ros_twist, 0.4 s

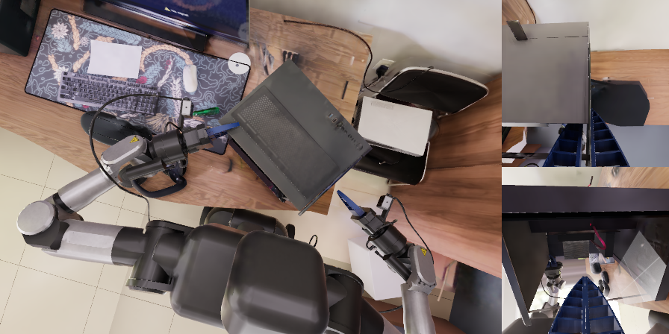R 251 -245 238, 53 84 -14, -7 -12 -99, 0. L 352 136 372, 55 -83 -2, 2 -1 100, 9. Camera 215 54 1076, 6 1 -100, 26 -96 0

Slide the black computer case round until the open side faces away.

right_twist: {linear: {x: -0.190, y: 0.128, z: -0.059}, angular: {x: -0.02, y: -0.01, z: 0.06}}
right_gripper: {position: 0.000}
left_twist: {linear: {x: -0.044, y: -0.008, z: 0.001}, angular: {x: 0.00, y: 0.00, z: 0.04}}
left_gripper: {position: 0.000}
